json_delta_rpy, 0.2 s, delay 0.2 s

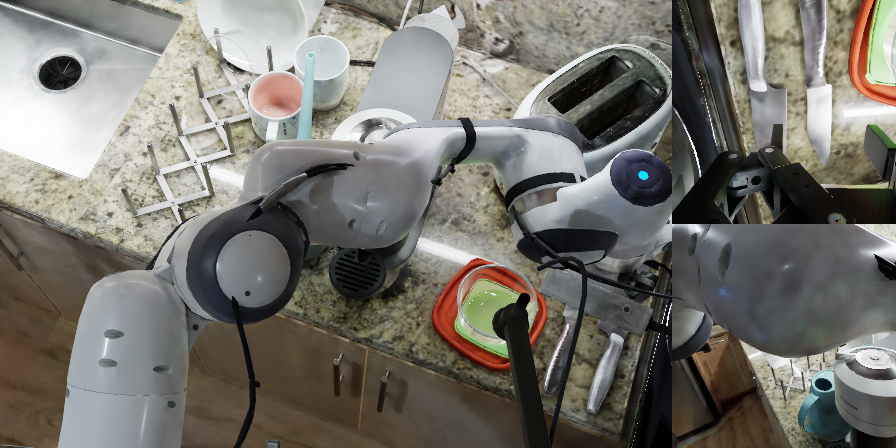R 455 -558 135, 3 -12 -99, 43 90 -9, 62. Camera -27 -217 1256, 45 3 -89, 7 -100 0

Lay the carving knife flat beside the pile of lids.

{"done": true}
